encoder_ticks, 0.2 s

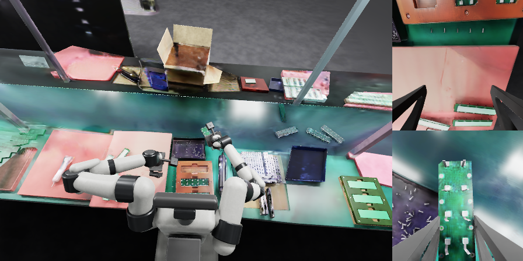R joints -20 30 -28 -101 34 53 1, 556 -111 99, 57 28 -77, 49 -87 4, 44. L joints -53 72 -75 -142 -6 59 -58, 291 173 168, -5 -1 -100, -100 -1 5, 89. Camera -154 -23 1235, 56 0 -83, 4 -100 3
1824,2387,1726,903,2431,2652,2065,44,1444,2868,1197,437,1985,2715,1387,89

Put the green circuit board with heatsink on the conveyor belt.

1828,2261,1800,1013,2432,2645,2166,33,1444,2868,1197,437,1985,2715,1387,89
